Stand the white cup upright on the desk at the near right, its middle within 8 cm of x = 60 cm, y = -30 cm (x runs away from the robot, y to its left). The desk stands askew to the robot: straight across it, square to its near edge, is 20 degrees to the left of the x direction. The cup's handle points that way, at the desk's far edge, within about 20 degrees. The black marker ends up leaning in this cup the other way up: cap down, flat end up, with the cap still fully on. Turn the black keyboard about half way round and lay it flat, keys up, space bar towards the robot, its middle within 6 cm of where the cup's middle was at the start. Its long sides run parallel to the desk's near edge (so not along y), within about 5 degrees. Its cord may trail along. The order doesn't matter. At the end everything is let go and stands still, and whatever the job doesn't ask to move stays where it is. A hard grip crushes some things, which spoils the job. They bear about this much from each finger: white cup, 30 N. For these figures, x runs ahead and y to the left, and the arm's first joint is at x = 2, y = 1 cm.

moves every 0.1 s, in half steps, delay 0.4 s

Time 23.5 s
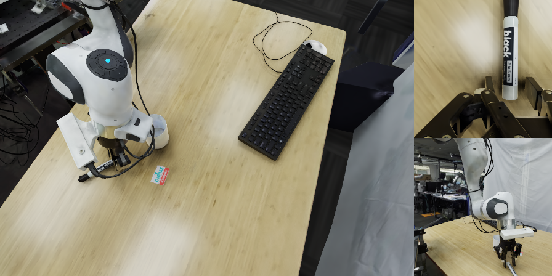C564 R440676315478596486446500584037e421519380

R499498504503500499483
R499498504502500501483
hold
hold
hold
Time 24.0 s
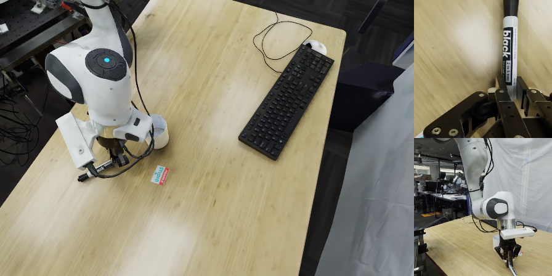C564 R440676315478596486446500584017e420519380

hold
R501494498
R501488498
R504466499501498498490
R506446502502498494490
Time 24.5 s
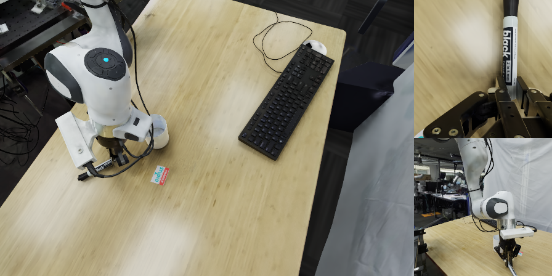C564 R440676316478597487447500585017e420518380

R510416508507498488490
R514392514512498483490
R527372525519498471490
R537362533526500463490
R551364546532500454490
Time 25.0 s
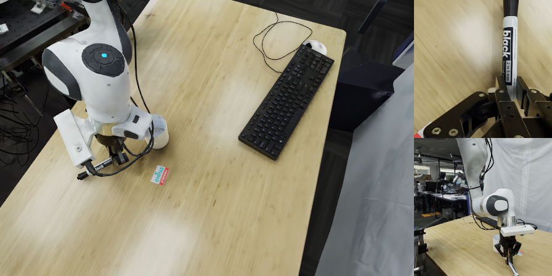C564 R441672316479597487447500585017e418514380

R561372554534500448490
R573384563535500445490
R580396567538500441490
R584414567537500443490
R586428563536500443490
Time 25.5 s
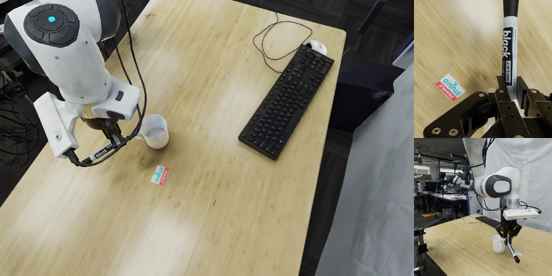C564 R450650320500600501447500585017e402496375

R586454557532502448490
R589478553530502451490
R586506546528504459490
R582524538524504464490
R567530522518506473490
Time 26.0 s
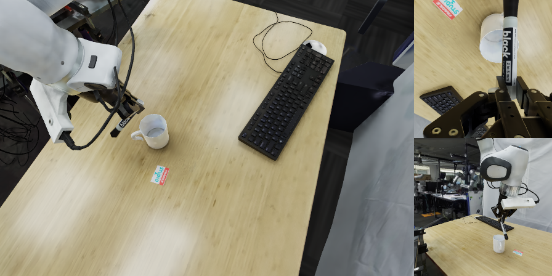C564 R466629333535591523445500584017e381488369

R558528504514508478490
R543524488510510484490
R533520480506510489490
R523516477503510492490
R521516478502508494490
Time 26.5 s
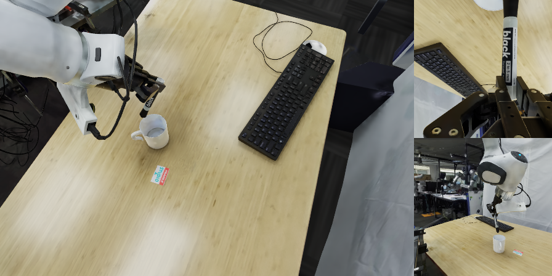C564 R477626344552577537443499582017e373493361

R518514479502508494490
R516516480502508494490
R514516484501508496490
R510514489501506496490
R506510494
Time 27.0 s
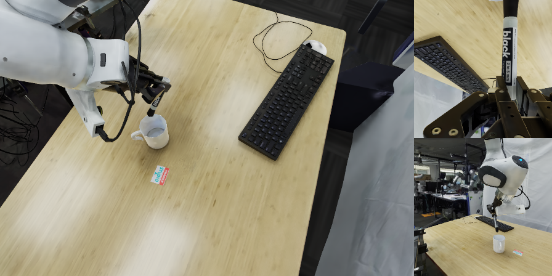C564 R480627345555575538443499582017e372497358

R503504497
hold
R499496502
R497496501
R497496503
